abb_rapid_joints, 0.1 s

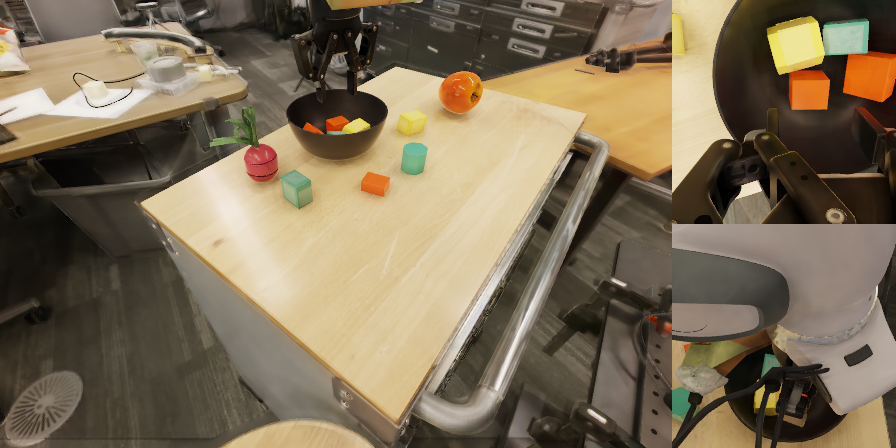R joints -3 34 0 -84 0 117 18, 708 -34 84, 0 0 -100, 35 94 0, 57. Camera 359 392 313, 46 -54 -70, -78 -63 -2
MoveAbsJ [-3.3,33.6,0.3,-83.5,0.1,117.2,17.7], vmax, fine, tool0;
g_MoveTo 57.3;

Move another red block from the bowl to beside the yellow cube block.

MoveAbsJ [-3.2,33.2,0.2,-84.2,0.2,117.5,17.7], vmax, fine, tool0;
g_MoveTo 57.0;
